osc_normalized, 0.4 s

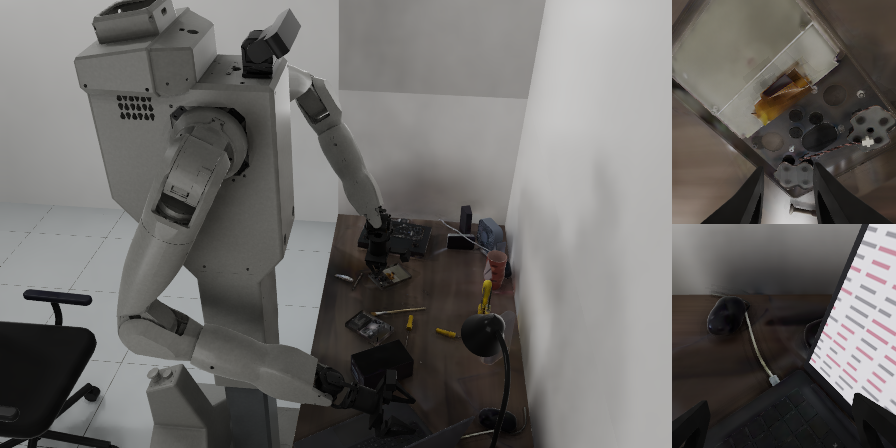R 452 -246 115, 94 -1 -35, -1 -100 0, 89. L 348 403 29, 1 12 -99, -14 -98 -12, 30. Base. Camera 375 -1240 1334, -8 82 -56, 100 10 0

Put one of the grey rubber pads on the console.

[0.000, 0.000, 0.000, 0.000, 0.000, 0.000, -0.98, 0.007, -0.011, -0.014, 0.001, -0.003, -0.003, 0.32, 0.000, 0.000, 0.000]
